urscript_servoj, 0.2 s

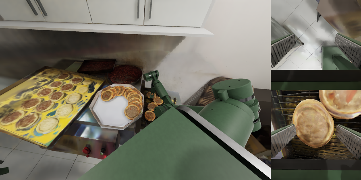R joints 138 -94 108 60 -21 -96 -61, 548 -586 18, 14 -13 -98, -71 68 -18, 85. L joints -119 -82 109 -140 -22 147 -36, 446 430 268, 30 -2 -95, -1 -100 2, 85. Torso joints 337. Base. Head -36 45. Camera 99 -35 792, 57 -42 -71, -59 -81 0
servoj([2.4046, -1.6327, 1.8822, 1.0489, -0.3697, -1.6762, -1.0674]) # right
rq_move(0) # right
servoj([-2.0776, -1.4396, 1.9070, -2.4520, -0.3840, 2.5596, -0.6369]) # left
rq_move(0) # left
set_torso([0.337])
set_base([0.000, 0.000, 0.0000])
set_head([-0.6248, 0.7838])

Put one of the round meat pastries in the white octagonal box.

servoj([2.3988, -1.6324, 1.8838, 1.0376, -0.3691, -1.6614, -1.0637]) # right
set_base([0.000, 0.000, 0.0001])
set_head([-0.6229, 0.7843])
